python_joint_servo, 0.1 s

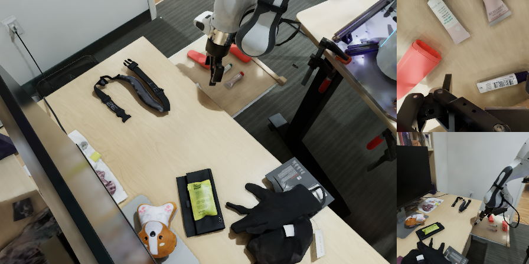R joints -44 44 11 -124 7 179 -23, 484 -300 -16, 20 1 -98, 33 94 7, 87. Camera 808 257 832, -20 -40 -89, -89 46 0
arm.servo_j([-0.766, 0.776, 0.188, -2.161, 0.114, 3.117, -0.395])
arm.gripper.move(0.087)

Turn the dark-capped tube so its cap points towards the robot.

arm.servo_j([-0.840, 0.820, 0.258, -2.174, 0.033, 3.218, -0.521])
